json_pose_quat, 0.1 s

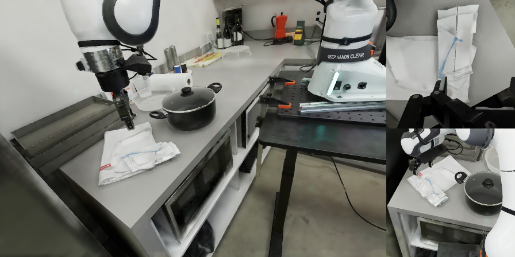R 536 393 192, 1 0 -100, -71 70 -1, 84. Camera 112 721 459, 45 -70 -55, -88 -43 -17
{"arm": {"position": [0.536, 0.393, 0.192], "rotation": [0.004, -0.386, 0.922, -0.003], "gripper": 0.084}}

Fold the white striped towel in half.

{"arm": {"position": [0.530, 0.390, 0.198], "rotation": [-0.002, -0.392, 0.920, 0.002]}}
